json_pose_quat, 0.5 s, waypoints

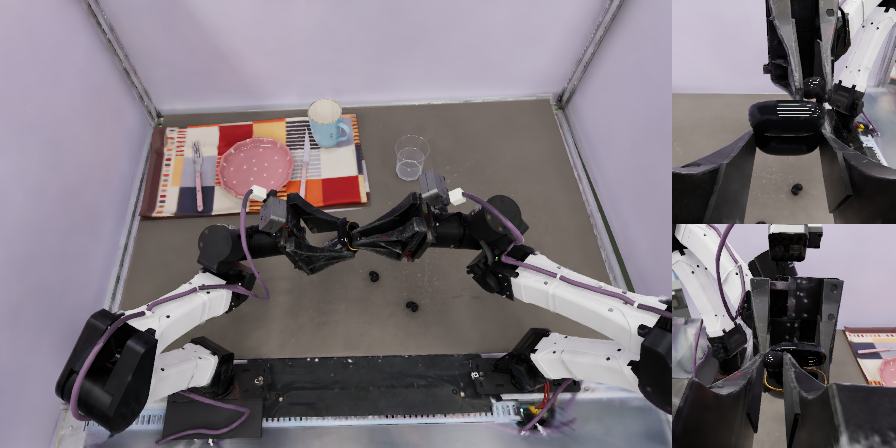R 155 12 326, -3 97 23, 100 3 -1, 17. L 173 38 288, 0 -97 25, -100 1 1, 54. Camera -179 29 951, 50 3 -87, -1 -100 -5
{"right": {"position": [0.155, 0.012, 0.326], "rotation": [0.566, -0.436, -0.441, -0.543], "gripper": 0.017}, "left": {"position": [0.173, 0.038, 0.288], "rotation": [0.563, 0.435, -0.432, 0.555], "gripper": 0.054}}

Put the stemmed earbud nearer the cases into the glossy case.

{"right": {"position": [0.161, 0.014, 0.322], "rotation": [0.560, -0.438, -0.434, -0.554], "gripper": 0.011}, "left": {"rotation": [0.563, 0.436, -0.431, 0.555], "gripper": 0.013}}
